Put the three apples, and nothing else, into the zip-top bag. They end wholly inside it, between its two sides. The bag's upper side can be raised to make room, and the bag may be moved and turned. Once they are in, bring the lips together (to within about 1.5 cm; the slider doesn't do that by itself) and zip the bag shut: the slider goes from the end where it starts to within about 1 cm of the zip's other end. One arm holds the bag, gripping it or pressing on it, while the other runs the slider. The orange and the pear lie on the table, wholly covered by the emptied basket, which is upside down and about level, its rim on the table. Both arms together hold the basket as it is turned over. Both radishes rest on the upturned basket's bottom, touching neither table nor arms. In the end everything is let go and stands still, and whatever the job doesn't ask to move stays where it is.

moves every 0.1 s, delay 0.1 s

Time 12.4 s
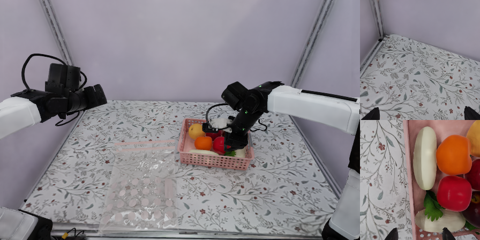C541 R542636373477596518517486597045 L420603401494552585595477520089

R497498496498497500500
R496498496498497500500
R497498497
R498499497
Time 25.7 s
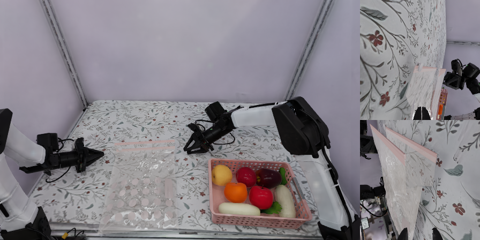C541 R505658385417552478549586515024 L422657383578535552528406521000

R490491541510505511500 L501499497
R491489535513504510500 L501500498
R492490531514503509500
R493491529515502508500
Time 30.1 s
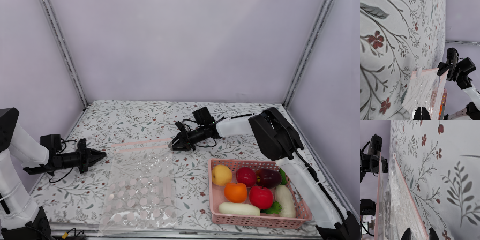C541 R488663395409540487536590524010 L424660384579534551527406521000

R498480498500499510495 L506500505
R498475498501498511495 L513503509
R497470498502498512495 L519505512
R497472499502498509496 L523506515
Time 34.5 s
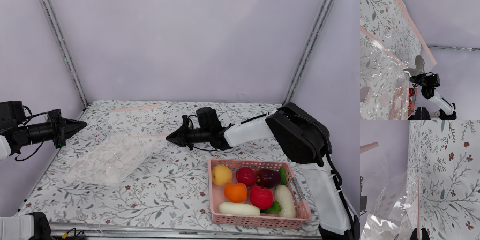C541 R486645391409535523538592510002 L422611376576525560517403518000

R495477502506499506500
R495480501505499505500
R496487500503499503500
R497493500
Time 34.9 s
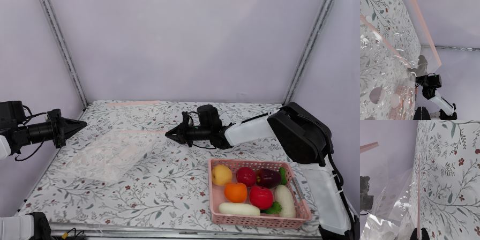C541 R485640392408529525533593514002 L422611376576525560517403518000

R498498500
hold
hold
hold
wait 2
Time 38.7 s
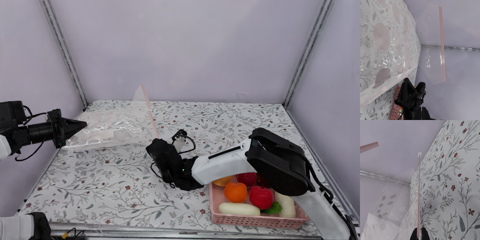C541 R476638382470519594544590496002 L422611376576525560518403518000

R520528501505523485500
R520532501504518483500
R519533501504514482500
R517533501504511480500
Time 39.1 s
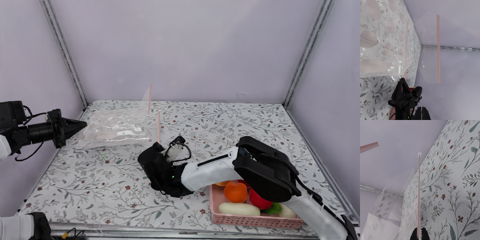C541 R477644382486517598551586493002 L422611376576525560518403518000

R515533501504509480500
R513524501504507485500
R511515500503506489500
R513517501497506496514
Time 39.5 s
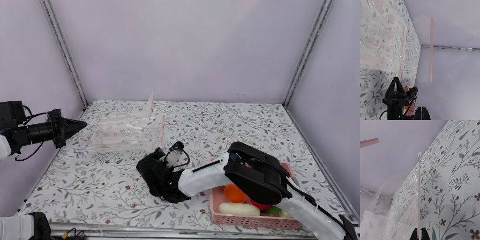C541 R478649382490515598559580494003 L422611376576525560518403518000

R515524501492507503506
R516529501488507507510
R516531501486507510500
R515529499487506509516
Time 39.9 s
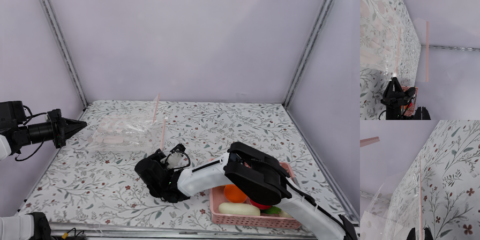C541 R480655381492524597552584484015 L422611376576525560518403518000

R514524497488506508511
R513514489492503501507
R512504482495501494500
R512492478498500488500
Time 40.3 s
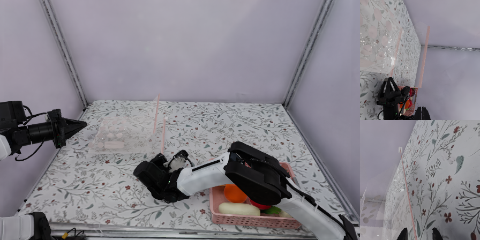C541 R481660379492531595547585476024 L422611376576525560518403518000

R512483475500499484500
R512469476501498482500
R515460481502499481500
R518468491503501483500
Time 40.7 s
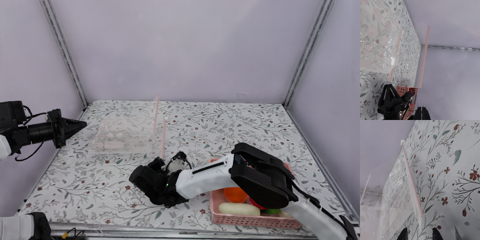C541 R479652371489533594556580478024 L422611376576525560518403518000

R520480498503502485500
R519492501503503488500
R518499501503504489500
R517498502503504490500
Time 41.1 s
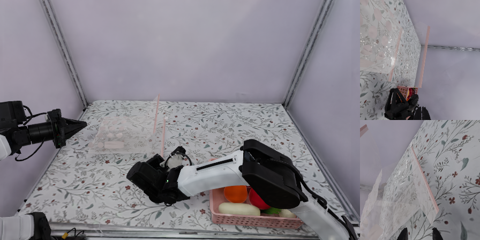C541 R480649370489533594559578479024 L422611376576525560518403518000

R517498502503504491500
R515498502502504493500
R512497501502503495500
R506495501
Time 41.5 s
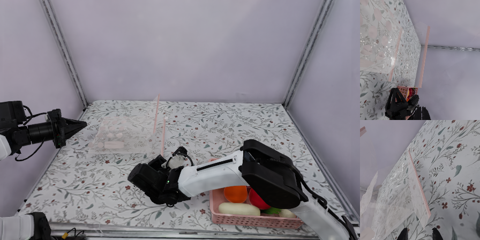C541 R484650370495532594565573479024 L422611376576525560518403518000

R503494501
R500496501
hold
R499502500
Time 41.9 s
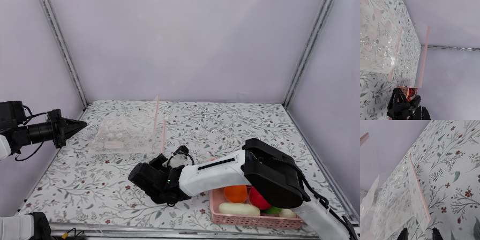C541 R484648371495531595565573479024 L422611376576525560518403518000

R498502500
R498502500
R498502500
R499502500
R499502500
R499502500
R498502500
R499502500
R499502500
R499502500
R499502500
R499502500
R501486500499498498500
R504470501498497495500
R511467502496494488516
R517467503494491483516
R523475506493489478522
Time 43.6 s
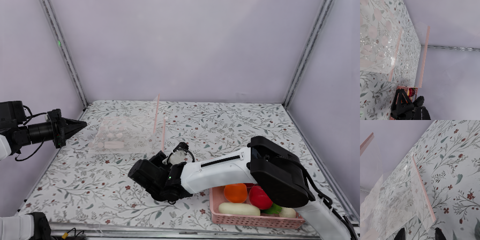C541 R486639370493534594571568481041 L422611376576525560518403518000

R527487508492488473512
R527495507491487471520
R526498505491486470513
R526496503491486470518
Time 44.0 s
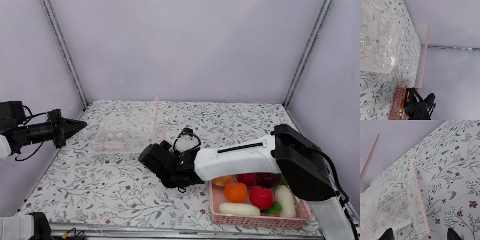C541 R493636373492541591586549485065 L422611376576525560518403518000

R526494503491485471510
R527494502491485472514
R528495501491484472508
R529497499491484472510
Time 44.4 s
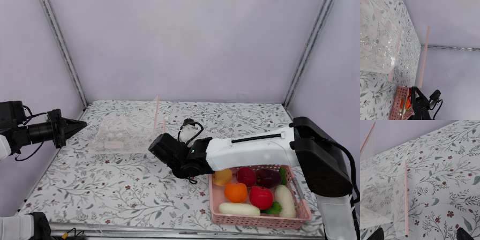C541 R501633374492549587596526494081 L422611376576525560518403518000

R529498498490483473506
R529500496490483473507
R530501495490482474500
R531503494490482474500
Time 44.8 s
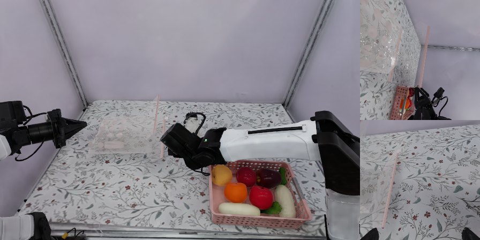C541 R509632374492557581600504508088 L422611376576525560518403518000

R531504493490481475500
R531504492490481476500
R531504490489480476500
R531504488489479477500
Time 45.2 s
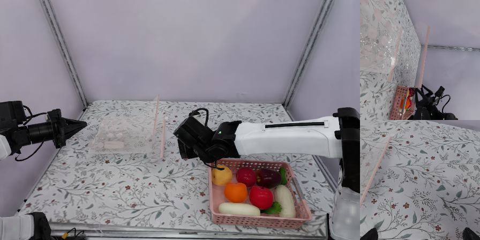C541 R517631373492564576597486522088 L422611376576525560518403518000

R531504487489479477500
R532506485489478478500
R532506485489478479500
R532507483489477480500
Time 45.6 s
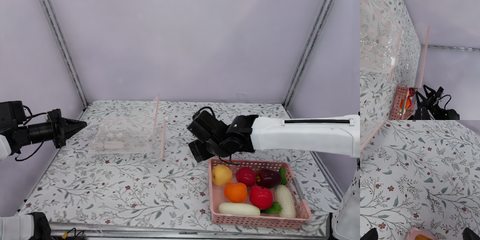C541 R526631370492572569587471541088 L422611376576525560518403518000

R531506482489477480500
R531506480489476481500
R530506478488476482500
R532507477488475482500
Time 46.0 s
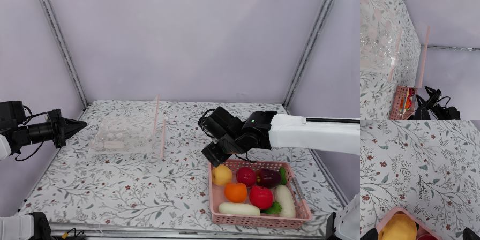C541 R535631366491578562571461559088 L422611376576525560518403518000

R531507475487475483500
R531508473487474484500
R530509472487474485500
R530511470487473486500
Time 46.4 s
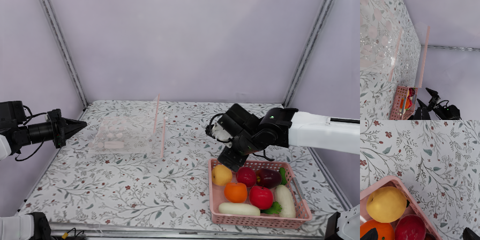C541 R546631360490585551547459578088 L422611376576525560518403518000

R529511469487473486500
R528512468487472487500
R527512466487472488500
R527514465487471490500
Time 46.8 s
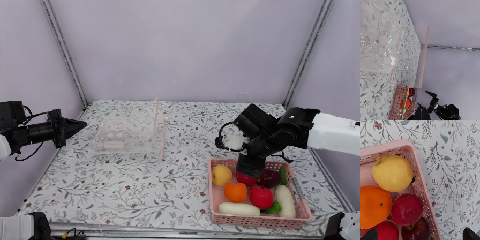C541 R553632354488590543526461588088 L422611376576525560518403518000

R526514463487471491500
R524514464487472492500
R520513467488475493500
R517512471488478494500
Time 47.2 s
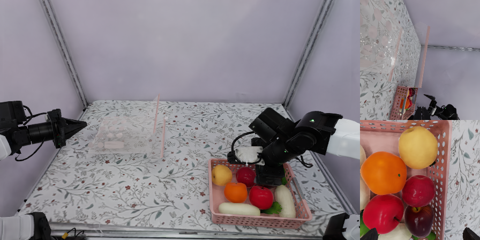C541 R561634345486594532499467594088 L422611376576525560518403518000

R511511477490484496500
R509510480491487496500
R508509481491489497500
R509508482492490497500
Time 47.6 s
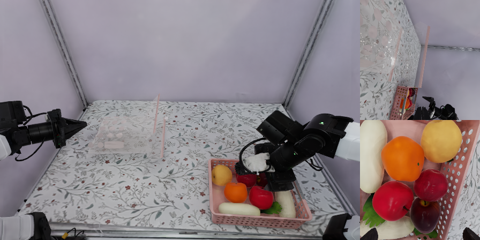C541 R564635341485595527486471595088 L422611376576525560518403518000

R509508483492491497500
R508508483492492498500
R508508484492492498500
R508508484492492498500
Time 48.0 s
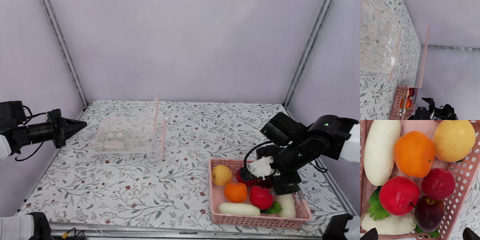C541 R566636339485596524479473594088 L422611376576525560518403518000

R506507486492494498500
R504506487493496498500
R502506489493498499500
R502506491494499499500
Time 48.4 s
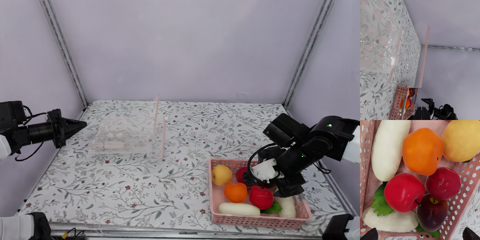C541 R567636338485596523475474593088 L422611376576525560518403518000

R501505491494499499500
R501505491494499499500
R501505492494499499500
R501504495496499500500
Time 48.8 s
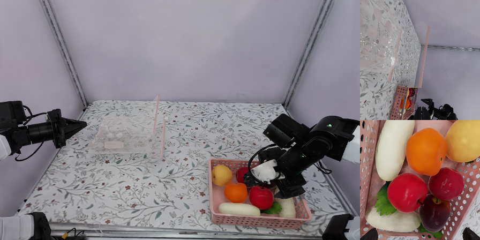C541 R567637336485597519474478594088 L422611376576525560518403518000

R501503497497500500500
R501502499
hold
hold
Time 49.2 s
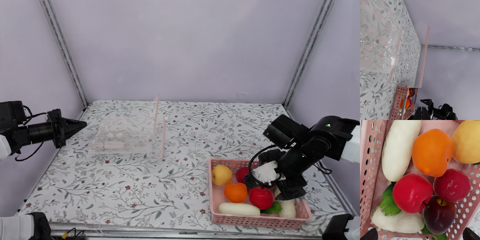C541 R567637335485597517474480594088 L422611376576525560518403518000

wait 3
R499513501498500497500
R498525501495500495500
R498538501492500492500
R496542503492500492500
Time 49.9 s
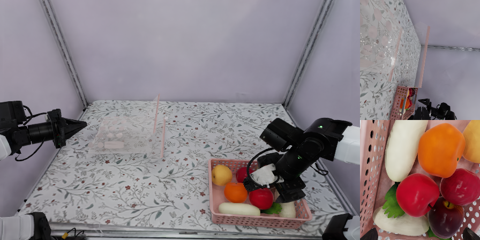C541 R569644334492599510473489596088 L422611376576525560518403518000

R495539505493500494500
R494537506494500495500
R494529507497500497500
R493522506499500499500
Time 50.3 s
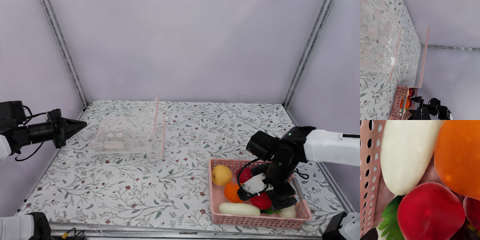C541 R569657334501600499473501596088 L422611376576525560518403518000

R494512504
R494504504
R494500504502500502495
R496499503502500501495
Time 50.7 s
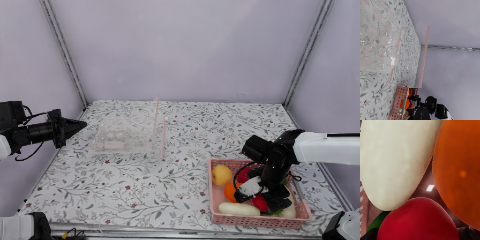C541 R568660335501600499473502596087 L422611376576525560518403518000

R496499502501500501490
R496499502501500501490
R497499503501500501490
R497499502501500501490
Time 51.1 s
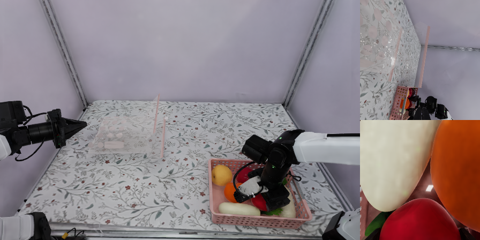C541 R568660335501600499473501596077 L422611376576525560518403518000

R498499502501500501490
R498499501501500500490
R498499501501501500490
R499499501500501500495
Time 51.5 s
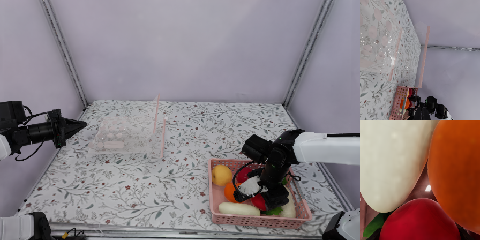C541 R568660335501600500473501596075 L422611376576525560518403518000

R499499501500500500495
R498480502504500503495
R496461504508500507505
R495443504512500510500
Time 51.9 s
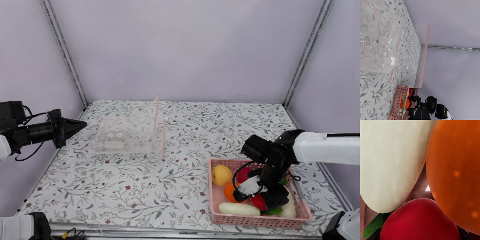C541 R567658336499600501473498596075 L422611376576525560518403518000

R495432503514500511500
R498433500512500509500
R501438497510500507500
R498449504507501508500
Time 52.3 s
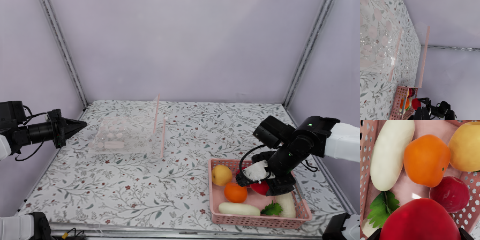C541 R563635339483597519475477594075 L422611376576525560518403518000

R493458510505502511500
R485474521501502514500
R478486529497502518500
R476494529496501517500
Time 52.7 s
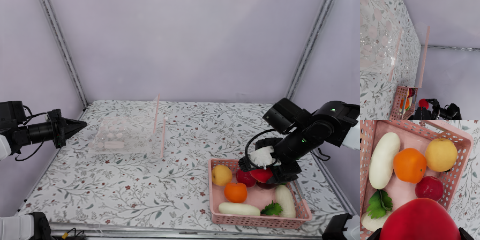C541 R561627343475595520481474595075 L422611376576525560518403518000

R469495534498499520500
R464491536500498522500
R465488536501498522500
R464487539501499523500
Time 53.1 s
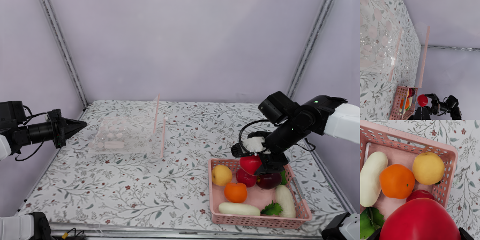C541 R554629351462591515487479597075 L422611376576525560518403518000

R463487540501499524500
R466486537501499523500
R465485539501500524500
R464484539500501525500
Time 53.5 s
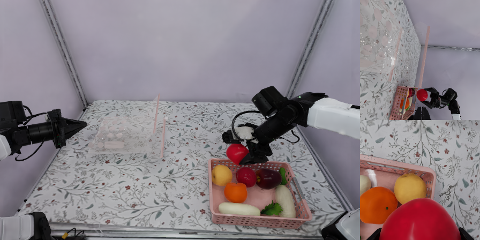C541 R544630362445583512492481598075 L422611376576525560518403518000

R466483537501501523500
R466484539500501524500
R465484540500501524500
R467483540501501524500
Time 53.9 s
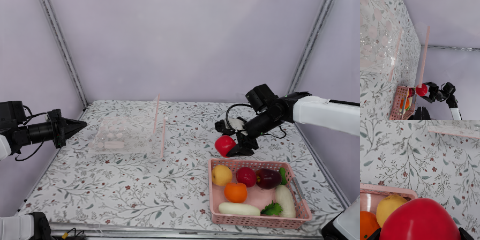C541 R537631370433574510497484599075 L422611376576525560518403518000

R467485541501502524500
R467485541501502524500
R467484542501501524500
R466485544501501524500
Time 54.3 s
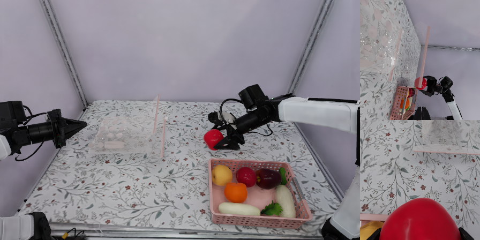C541 R528633380422562510503488599075 L422611376576525560518403518000

R467485544501501524500
R467486544501501524500
R467486545501501523500
R468486545502501523500
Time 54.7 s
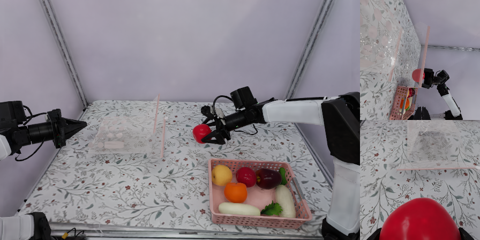C541 R518636392413549509507494600075 L422611376576525560518403518000

R468486545502501523500
R477483532503501519500
R476482531503500519500
R475481532503500519500
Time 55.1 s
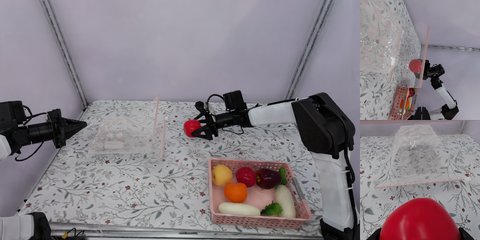C541 R510639404407534511512500599075 L422611376576525560518403518000

R470483539503500521500
R478487530503500517500
R475489525502500515500
R469485522503500515500
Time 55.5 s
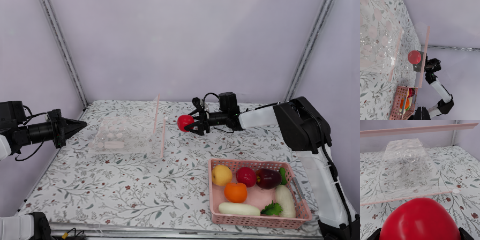C541 R505643412404524513514504599075 L422611376576525560518403518000

R468479522505499515500
R462484514505499512500
R460489508504500508500
R469487506504501506500
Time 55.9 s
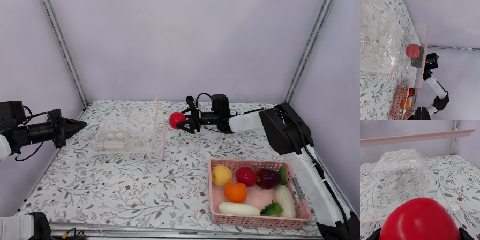C541 R494643417402514511512505599075 L422611376576525560518403518000

R469487506505502505500
R473490507504502504500
R475491511505503504500
R478498509504503504500
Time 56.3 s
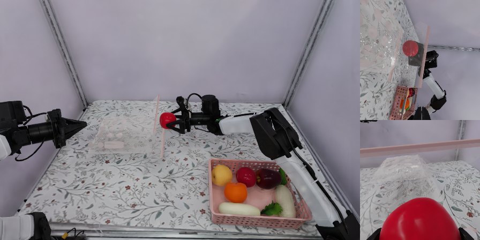C541 R483642418401510510511503599075 L422611376576525560518403518000

R483503506502503503500
R487504506502503502500
R492499506502503502500
R493494507503503503500
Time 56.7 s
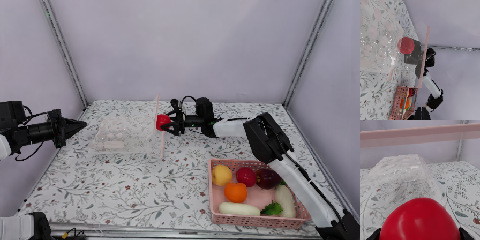C541 R479646417401510510511505599075 L422611376576525560518403518000

R494492507504503503500
R492494506504503503500
R492497505504502503500
R491498505503502503500
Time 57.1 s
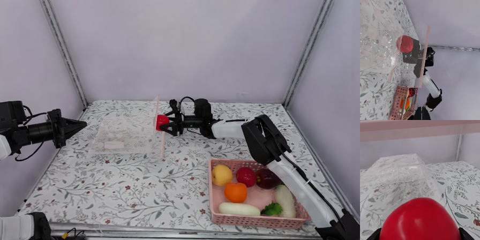C541 R478647418401510511512505599075 L422611376576525560518403518000

R493495505504502503500
R496493505504502503500
R498490504504502502500
R499488505504502503500
